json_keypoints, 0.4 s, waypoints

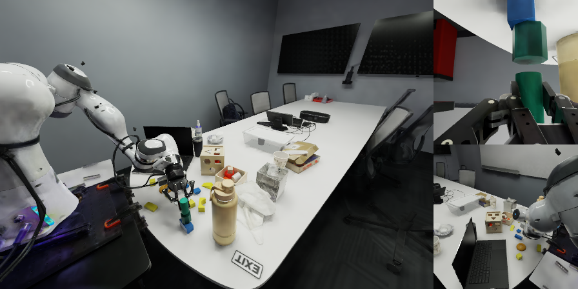R 359 -159 107, -21 -84 -50, 97 -24 -1, 30. Camera 189 -573 584, 57 69 -44, 77 -64 -1
{"arm": {"points": [384.4, -58.6, 167.4, 334.8, -153.3, 107.4, 383.1, -165.3, 107.0]}}

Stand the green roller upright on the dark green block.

{"arm": {"points": [384.2, -56.5, 155.1, 350.2, -155.5, 95.5, 369.9, -160.2, 95.5]}}
